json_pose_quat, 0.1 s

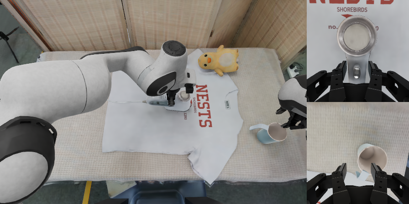R 397 -520 158, -6 0 -100, -100 -3 6, 48. L 519 -82 110, -4 -2 -100, -100 2 4, 42. Camera 185 -22 842, 40 2 -92, -1 -100 -3
{"right": {"position": [0.397, -0.520, 0.158], "rotation": [0.021, 0.719, -0.694, -0.020], "gripper": 0.048}, "left": {"position": [0.519, -0.082, 0.110], "rotation": [0.020, 0.699, -0.715, -0.005], "gripper": 0.042}}

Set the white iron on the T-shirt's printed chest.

{"left": {"position": [0.529, -0.130, 0.118], "rotation": [0.002, 0.708, -0.706, 0.000], "gripper": 0.002}}
